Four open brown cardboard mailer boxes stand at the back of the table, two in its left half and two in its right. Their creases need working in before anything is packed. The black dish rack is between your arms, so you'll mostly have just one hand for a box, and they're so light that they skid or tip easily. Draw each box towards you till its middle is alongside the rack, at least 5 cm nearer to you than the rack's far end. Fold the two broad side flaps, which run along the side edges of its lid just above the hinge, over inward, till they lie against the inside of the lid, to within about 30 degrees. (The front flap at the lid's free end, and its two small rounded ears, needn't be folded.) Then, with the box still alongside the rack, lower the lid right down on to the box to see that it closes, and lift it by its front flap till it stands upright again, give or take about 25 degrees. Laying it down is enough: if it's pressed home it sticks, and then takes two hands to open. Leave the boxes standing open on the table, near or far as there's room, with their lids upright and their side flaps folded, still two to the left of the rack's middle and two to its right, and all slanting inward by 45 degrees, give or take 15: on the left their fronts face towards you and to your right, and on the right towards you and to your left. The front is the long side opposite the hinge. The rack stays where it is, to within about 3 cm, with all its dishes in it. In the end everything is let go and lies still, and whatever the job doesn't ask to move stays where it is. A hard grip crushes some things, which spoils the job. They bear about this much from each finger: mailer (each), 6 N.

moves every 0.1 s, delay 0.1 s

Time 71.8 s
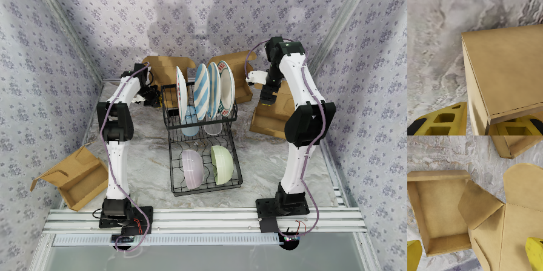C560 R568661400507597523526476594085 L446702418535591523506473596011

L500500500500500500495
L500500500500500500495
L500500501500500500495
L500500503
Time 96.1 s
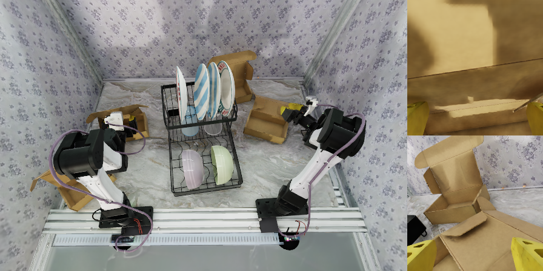C560 R594679397442508581577537552061 L406683383479513597598508520079

R502488508503502498500 L499497499505483492500
R501491505503501499500 L507498502505487491500
R501494502 L506497503505492493500
R501494501 L504496503504495496500
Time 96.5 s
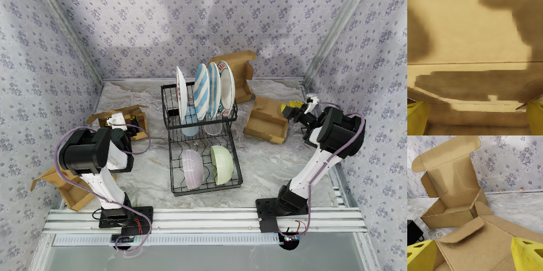C560 R595677399443507582578537551061 L408684382468513594595501532079

R500494500503500498500 L500494504504496498500
R500495500502500498500 L501493504504498499500
R500496500 L502493505504499499500
R500497500 L503493505504500499500
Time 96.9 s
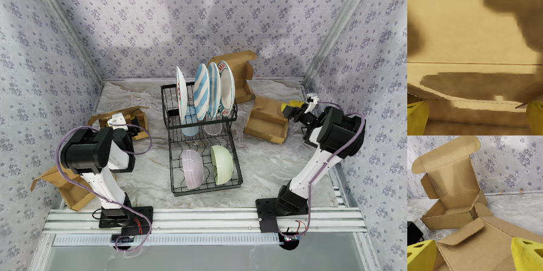C560 R595676399443507582578536551061 L407685382465513593594500535079

L503493505504500499500
L503494504503500500500
L502495503
L500497501
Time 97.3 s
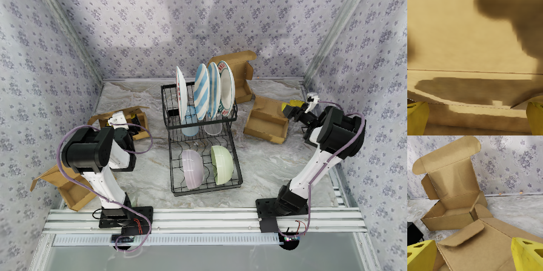C560 R595676399443506582578536551061 L408683383465511593593498536079

hold
hold
hold
hold
